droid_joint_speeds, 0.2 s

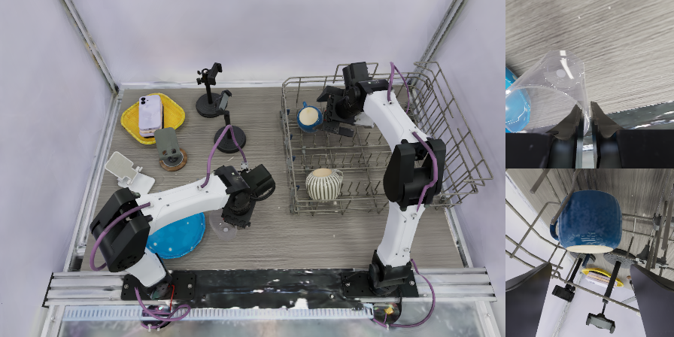R joints 8 116 103 -51 -8 107, 485 -174 152, 40 22 -89, -91 17 -37, 86. L joints -56 90 64 -56 -8 -34, 156 85 81, 18 -2 -98, -35 -94 -4, 6. Camera -173 32 968, 50 1 -87, -1 -100 -1

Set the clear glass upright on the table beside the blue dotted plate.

[0.00, 0.00, 0.00, 0.00, 0.00, 0.00, 0.00, 0.02, -0.01, -0.01, -0.02, 0.03, 0.00, 1.00]
